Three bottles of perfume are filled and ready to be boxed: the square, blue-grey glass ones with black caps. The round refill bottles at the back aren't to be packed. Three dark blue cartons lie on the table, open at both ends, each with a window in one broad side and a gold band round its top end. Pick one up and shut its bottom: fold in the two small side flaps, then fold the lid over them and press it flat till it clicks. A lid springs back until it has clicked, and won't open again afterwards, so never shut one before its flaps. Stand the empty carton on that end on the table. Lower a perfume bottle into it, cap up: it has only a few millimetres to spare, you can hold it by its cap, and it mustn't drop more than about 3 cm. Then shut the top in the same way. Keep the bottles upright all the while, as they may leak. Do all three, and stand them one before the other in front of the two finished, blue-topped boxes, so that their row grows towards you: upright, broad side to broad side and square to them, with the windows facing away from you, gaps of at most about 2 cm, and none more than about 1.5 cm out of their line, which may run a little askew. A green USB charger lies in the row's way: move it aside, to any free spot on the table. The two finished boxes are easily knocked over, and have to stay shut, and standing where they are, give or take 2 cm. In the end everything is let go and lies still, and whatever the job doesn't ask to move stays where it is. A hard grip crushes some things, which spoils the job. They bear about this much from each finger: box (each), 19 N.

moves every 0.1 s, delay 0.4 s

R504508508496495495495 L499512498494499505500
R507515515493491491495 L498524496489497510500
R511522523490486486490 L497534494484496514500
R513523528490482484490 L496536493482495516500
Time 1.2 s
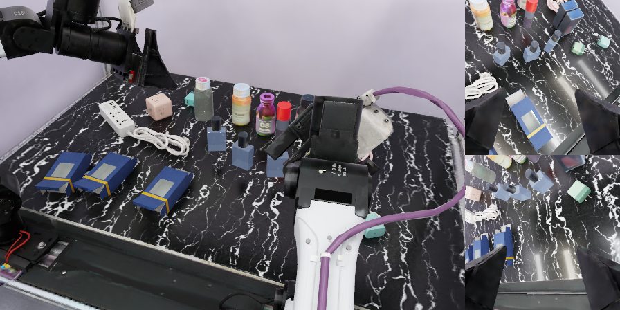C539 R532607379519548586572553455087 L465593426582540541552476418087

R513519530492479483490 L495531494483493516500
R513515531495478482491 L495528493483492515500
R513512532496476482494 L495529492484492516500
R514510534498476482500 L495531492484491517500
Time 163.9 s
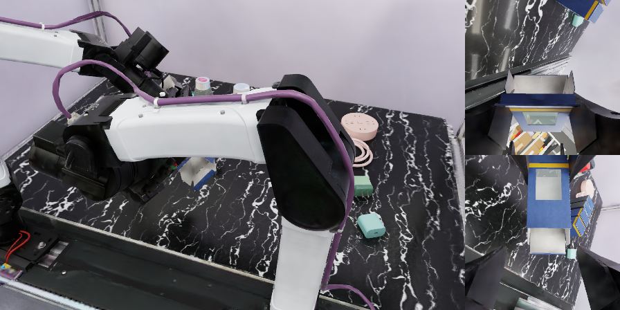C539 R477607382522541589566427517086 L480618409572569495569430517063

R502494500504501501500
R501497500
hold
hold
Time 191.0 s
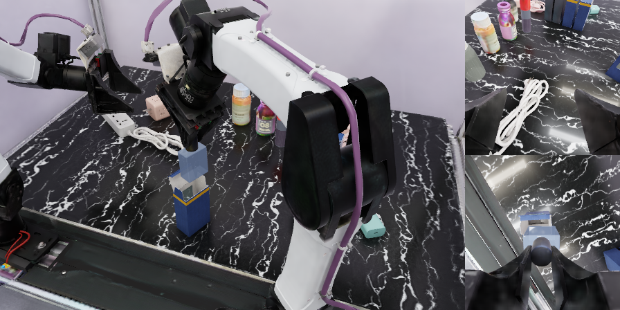C539 R482605398462581544572496570023 L441621457600509497497496400086

hold
hold
hold
hold
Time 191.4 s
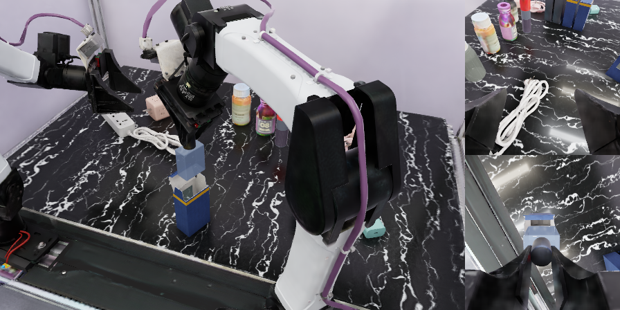C539 R481603397458580543569497572023 L441621457600509497497496400086

R499503501
R498506502501501500500
R498506502
R498508500
R499506499500502500500
R499506499
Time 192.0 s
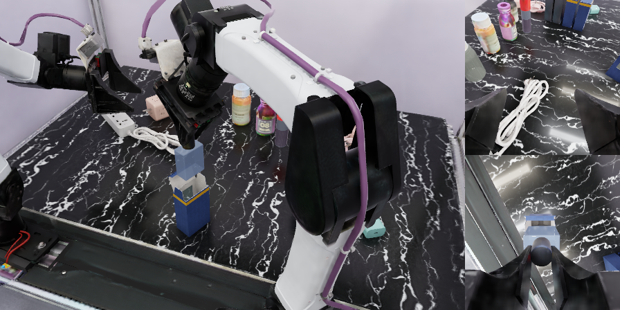C539 R481603397458579544569497573023 L441621457600509497497496400086

R501504499
hold
R502499501
R502498501
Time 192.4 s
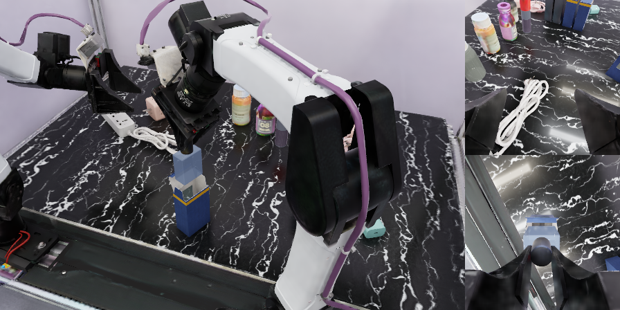C539 R480606397457580542568497573023 L441621457600509497497496400086

R502499500
R502499500
hold
hold
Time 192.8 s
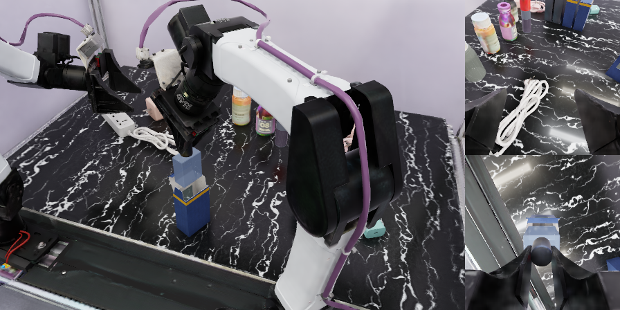C539 R480607397457580543568497574023 L441621457600509497497496400086

hold
hold
hold
hold
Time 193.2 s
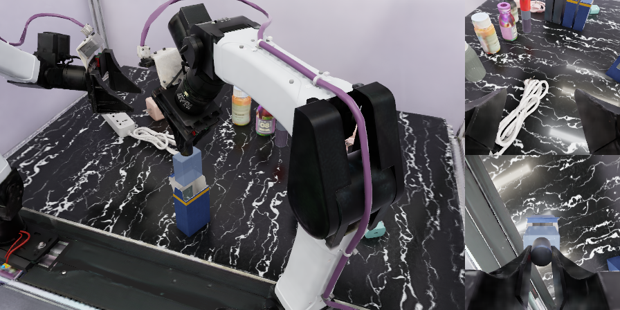C539 R480606397458579544569497572023 L441621457600509497497496400086

R499505502
R498510503501499501500
R499515502
R500516501501499500500
R500508502
R499503504
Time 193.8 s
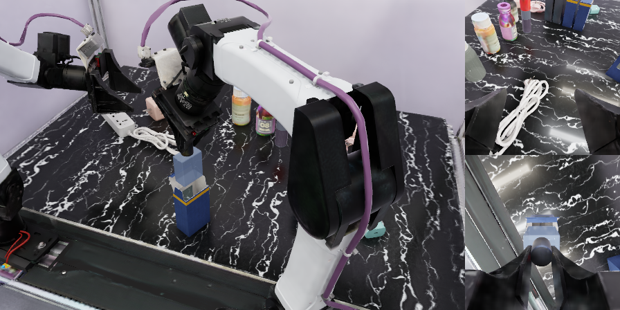C539 R480607397458580544570497572023 L441621457600509497497496400086

R499503504
R499506503
R500507502
R499504502
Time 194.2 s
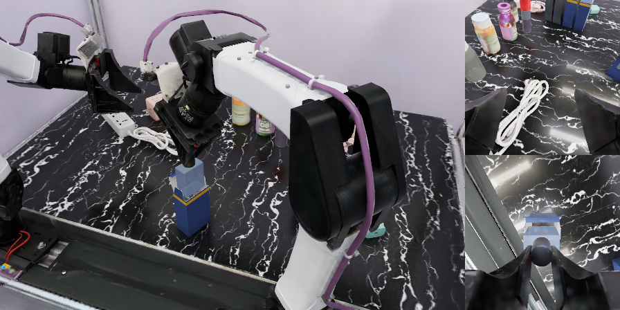C539 R481613396459580543570497572023 L441621457600509497497496400086

R499503502
R500503501501499500500
R500504501
R500502501
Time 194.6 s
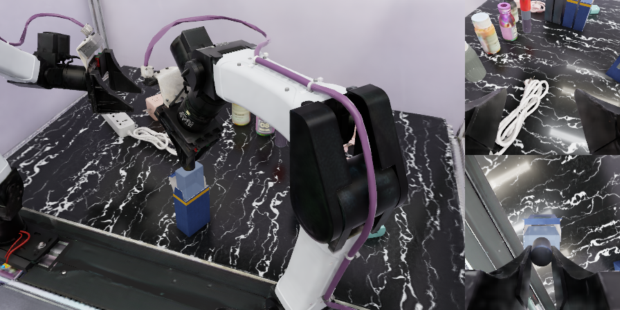C539 R481616396459580543570497572023 L441621457600509497497496400086

hold
hold
hold
R498507504502499501500
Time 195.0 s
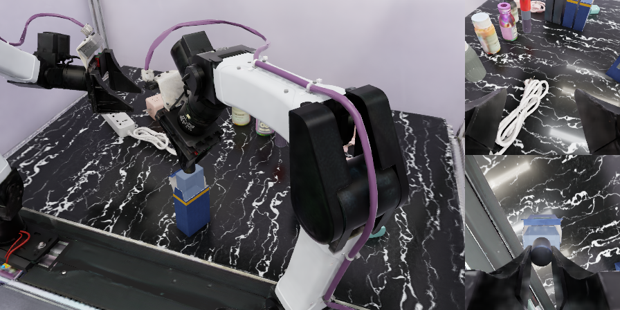C539 R481617396459580543570497572023 L441621457600509497497496400086

R497516507504499502500
R497524506503500502500
R497527506503500502500
R497524506503500502500
R497525506503499502500
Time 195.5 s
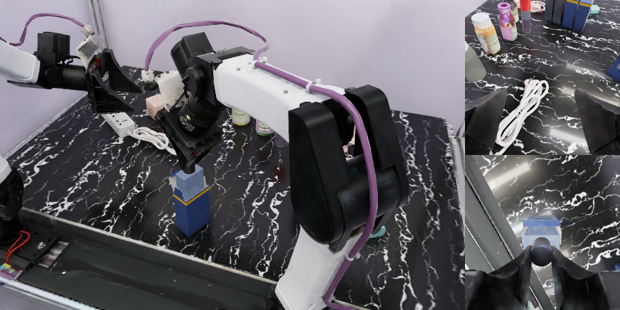C539 R481619397458580544570497572023 L441621457600509497497496400086

R497524505
R498524505502499501500
R498522503501500500500
R499521502500500500500
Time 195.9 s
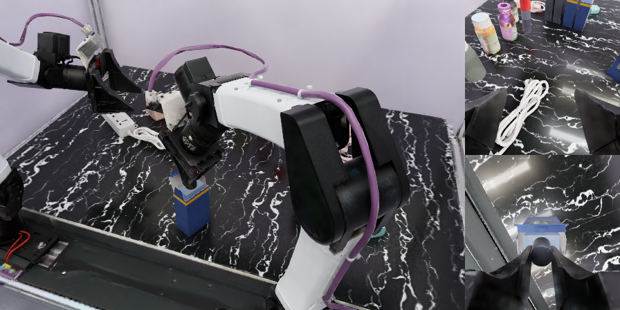C539 R481629396458580543570497572023 L441621457600509497497496400086

R499516502
R499511502
R499507502
R499505502
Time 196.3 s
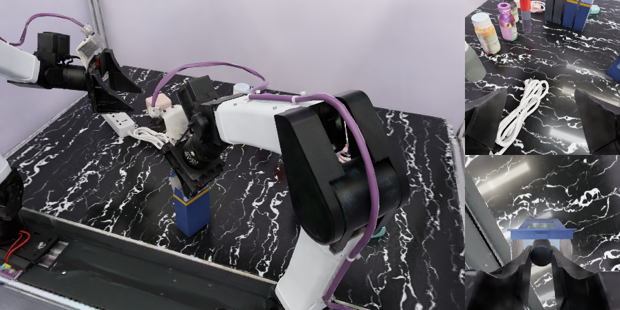C539 R481635396458579544569497572023 L441621457600509497497496400086

R499506501498499499514
R500506501498499499509
R500506500498499499506
R500503500
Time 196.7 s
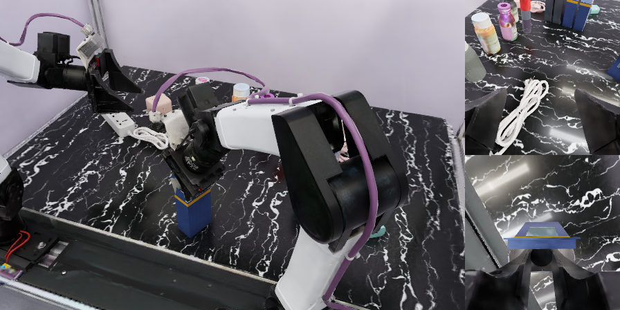C539 R481636396458579545569496572023 L441621457600509497497496400086

hold
hold
hold
R505492493496500497500
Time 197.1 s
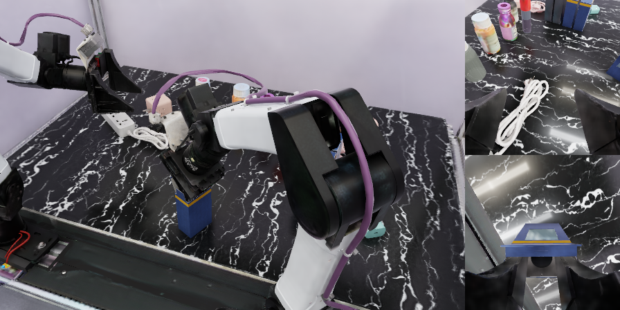C539 R481638396458580544569497572032 L441621457600509497497496400086

R511484486493501494500
R511476486490501490500
R510472489488501487500
R504470498489500487500
R499473503490500488500
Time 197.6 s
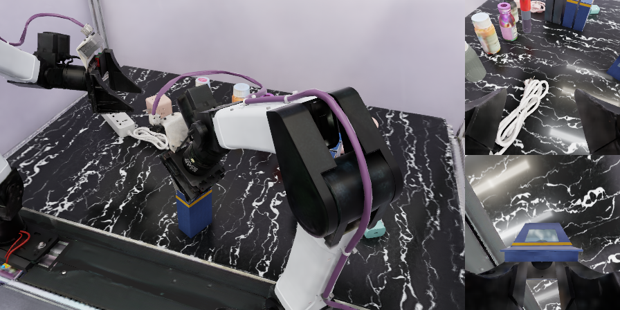C539 R481638395460581542569498572032 L441621457600509497497496400086

R502485498492500490500
R505493493494500492500
R508499489496500494500
R507499492497500495500
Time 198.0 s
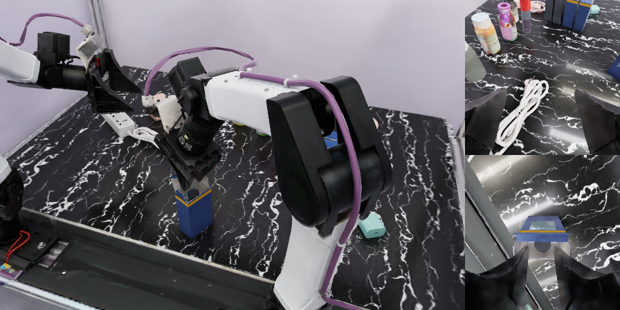C539 R480627398465587536569498572032 L441621457600509497497496400086

R504497496499500497500
R503497497
R502497499
R501497500
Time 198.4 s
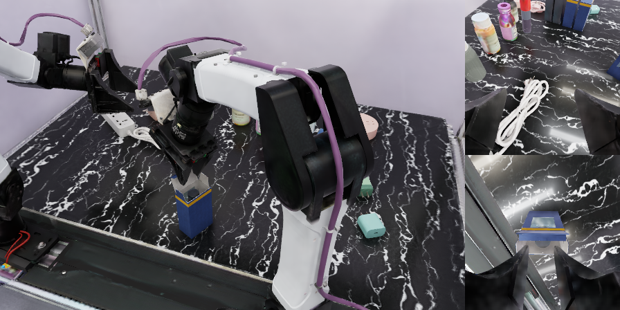C539 R480626397469590531569498573032 L441621457600509497497496400086

R501498500
hold
hold
hold
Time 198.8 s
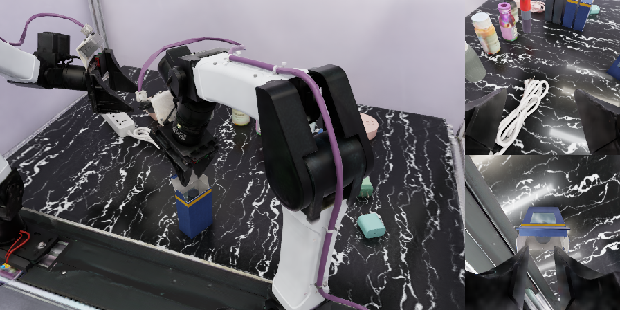C539 R481626396471591531569497573032 L441621457600509497497496400086

R500500500500500500540
R500500500500500500540
R500500500500500500540
R500500500500500500517
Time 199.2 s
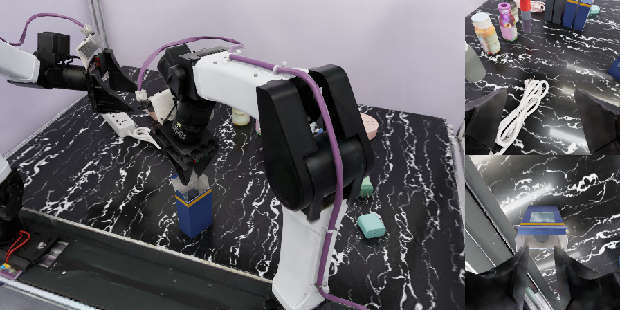C539 R481625396471591531569497573032 L441621457600509497497496400086

R500500500500500500512
hold
hold
hold
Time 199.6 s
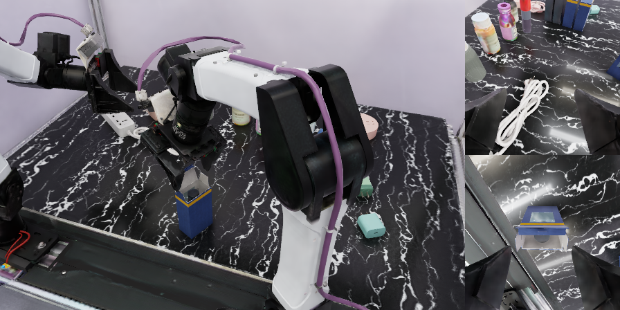C539 R481625396471591531569497573083 L441621457600509497497496400086

hold
R499503501501501501500
R499506503
R500510502
R501515500500502500500
R501515499499502500495
R502512499499502500495
R500508500500501500490
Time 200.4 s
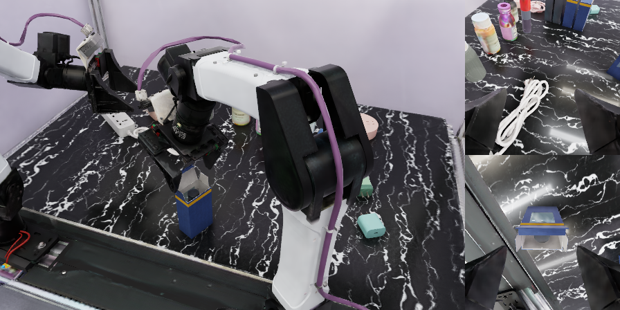C539 R481625397471590532569497573086 L441621457600509497497496400086

R500508500500501500490
R500509500500501500490
R500510500499502500490
R500510500500501500490
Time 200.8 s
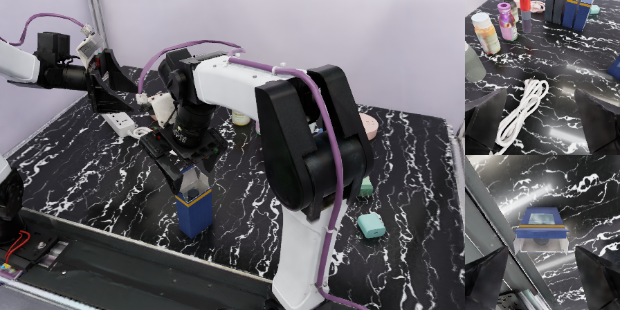C539 R481627396471590532569497573080 L441621457600509497497496400086

R500507501500501501490
R499507501500501501490
R499507501500501501490
R499509501500501501490
